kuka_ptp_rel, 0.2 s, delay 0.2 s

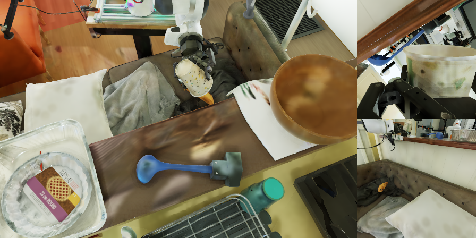R joints 89 34 -70 -113 -152 151 -140, 712 277 655, 99 11 -4, -8 86 51, 79. Camera 1198 242 1370, -45 -2 -89, -2 100 -2

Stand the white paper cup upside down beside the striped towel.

PTP_REL {A1 -4.51, A2 3.71, A3 1.67, A4 7.47, A5 -2.01, A6 4.83, A7 -3.03}
GRIP(79.6)
